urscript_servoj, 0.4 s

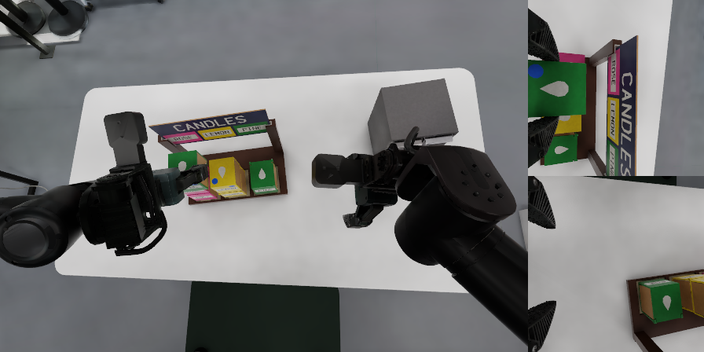R joints -87 -70 92 -111 -23 36 65, 431 -264 168, -1 31 -95, 100 0 -1, 81. L joints 66 145 66 -122 160 -9 74, 467 66 254, 46 6 -89, 13 -99 0, 62. Camera 305 -201 861, 24 16 -96, 4 -99 -15
servoj([-1.5165, -1.2189, 1.6112, -1.9441, -0.4020, 0.6321, 1.1298]) # right
rq_move(36) # right
servoj([1.1506, 2.5332, 1.1444, -2.1334, 2.7873, -0.1598, 1.2832]) # left
rq_move(88) # left

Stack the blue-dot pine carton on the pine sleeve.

rq_move(37) # right
servoj([1.2009, 2.9016, 1.2042, -1.8533, 2.8830, -0.2322, 1.2971]) # left
rq_move(106) # left
